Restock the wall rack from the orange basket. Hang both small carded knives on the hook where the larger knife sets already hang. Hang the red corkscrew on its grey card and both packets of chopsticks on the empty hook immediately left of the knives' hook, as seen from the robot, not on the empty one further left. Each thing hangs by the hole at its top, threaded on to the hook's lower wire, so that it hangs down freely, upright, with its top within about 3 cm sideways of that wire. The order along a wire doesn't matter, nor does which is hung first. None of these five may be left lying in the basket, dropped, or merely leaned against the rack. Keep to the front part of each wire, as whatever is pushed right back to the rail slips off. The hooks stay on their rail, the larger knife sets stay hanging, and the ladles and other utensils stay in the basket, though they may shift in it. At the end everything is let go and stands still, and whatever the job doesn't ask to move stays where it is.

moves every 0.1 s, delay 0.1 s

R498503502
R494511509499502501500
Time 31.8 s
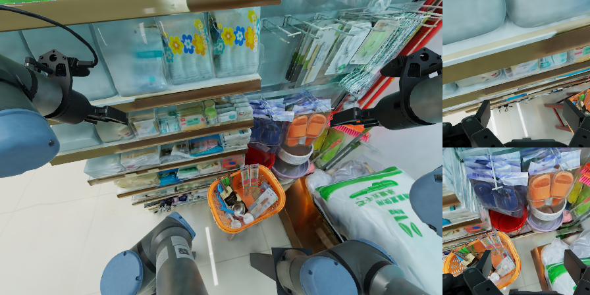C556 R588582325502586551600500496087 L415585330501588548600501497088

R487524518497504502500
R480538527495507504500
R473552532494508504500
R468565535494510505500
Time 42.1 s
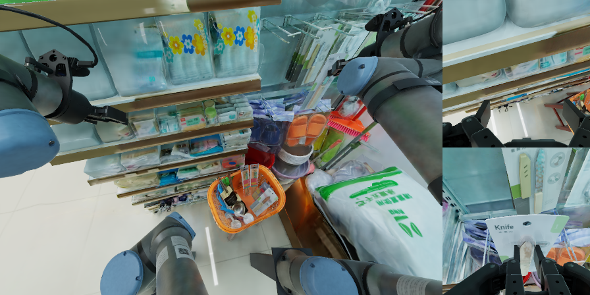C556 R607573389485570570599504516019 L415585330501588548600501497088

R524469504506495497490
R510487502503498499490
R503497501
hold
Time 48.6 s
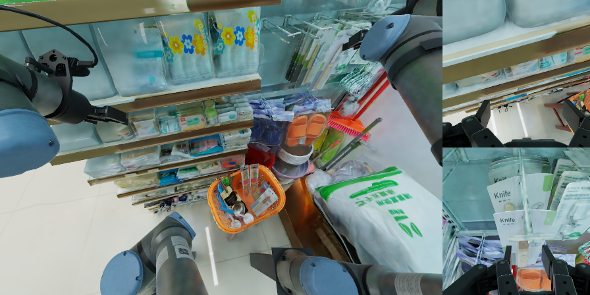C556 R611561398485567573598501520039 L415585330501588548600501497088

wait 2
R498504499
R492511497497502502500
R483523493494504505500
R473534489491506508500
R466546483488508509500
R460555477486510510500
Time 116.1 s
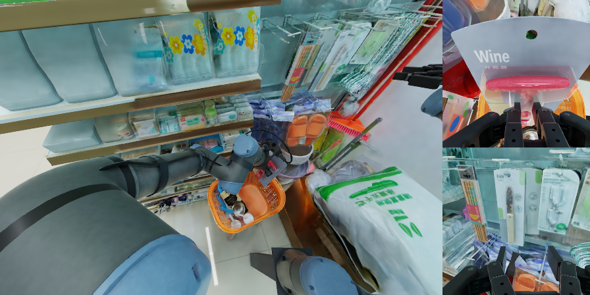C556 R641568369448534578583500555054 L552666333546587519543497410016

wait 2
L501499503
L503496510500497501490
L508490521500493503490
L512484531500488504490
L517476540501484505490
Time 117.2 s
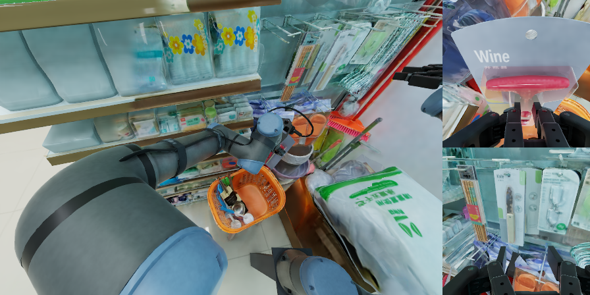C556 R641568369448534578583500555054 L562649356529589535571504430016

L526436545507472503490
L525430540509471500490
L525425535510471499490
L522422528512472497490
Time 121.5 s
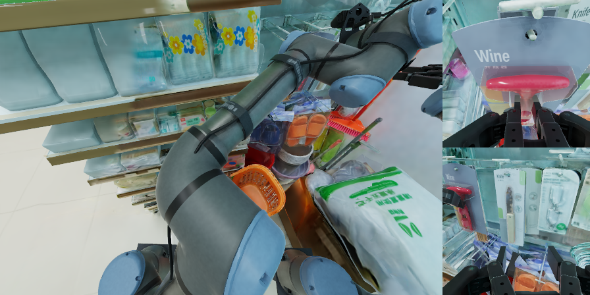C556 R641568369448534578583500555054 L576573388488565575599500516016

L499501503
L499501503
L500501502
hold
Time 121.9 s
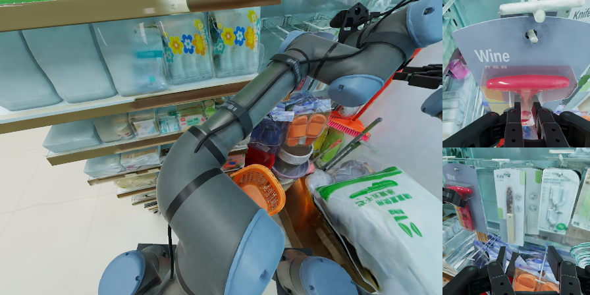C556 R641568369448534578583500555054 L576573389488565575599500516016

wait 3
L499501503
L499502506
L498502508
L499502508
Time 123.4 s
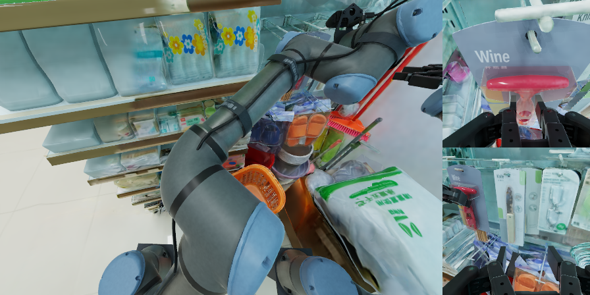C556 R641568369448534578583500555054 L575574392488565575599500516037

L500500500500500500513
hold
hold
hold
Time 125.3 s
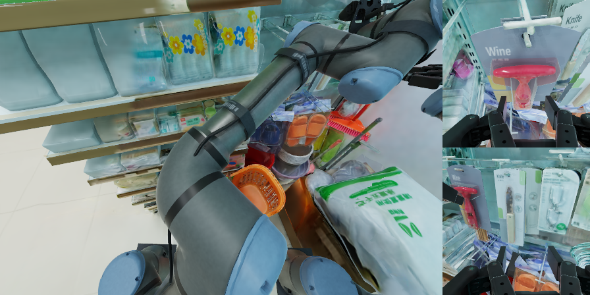C556 R641568369448534578583500555054 L577567383488565575599501516050

L501489491
L500493495
L499497498
L499498499
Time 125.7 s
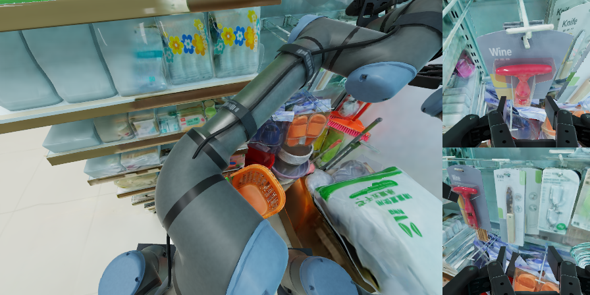C556 R641568369448534578583500555054 L577565381488565575599500516050

L499498499
L500498499
hold
hold
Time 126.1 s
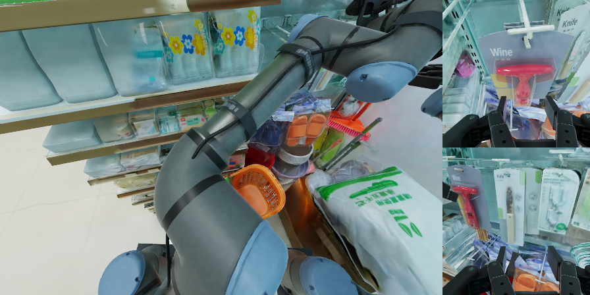C556 R641568369448534578583500555054 L577565381488565575599500516050

hold
hold
hold
hold
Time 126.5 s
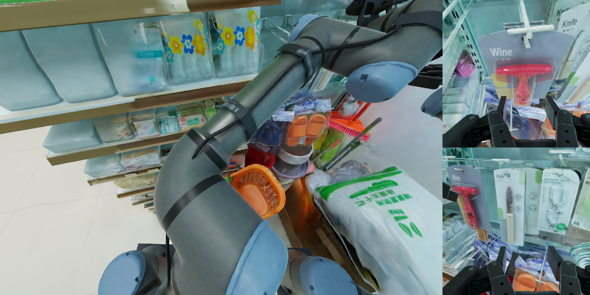C556 R641568369448534578583500555054 L577565381488565575599500516050

hold
hold
hold
hold
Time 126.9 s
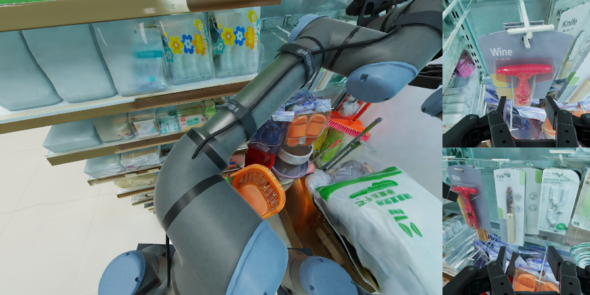C556 R641568369448534578583500555054 L577565381488565575599500516050

hold
hold
hold
hold
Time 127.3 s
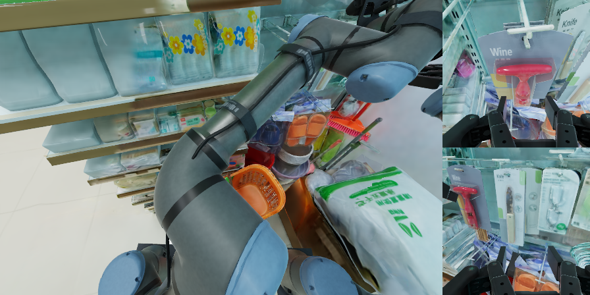C556 R641568369448534578583500555054 L577565381488565575599500516050

done
